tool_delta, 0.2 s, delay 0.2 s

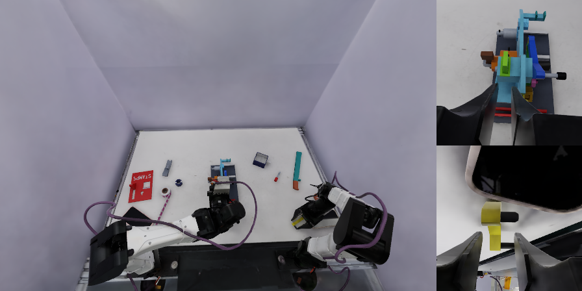R 370 859 211, -22 97 -12, 48 0 -88, 37. L -1 690 306, -4 27 96, 100 1 4, 18. Camera 878, 0 79 62, 100 0 0

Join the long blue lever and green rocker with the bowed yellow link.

R503497502500501499499 L500500500500500500501
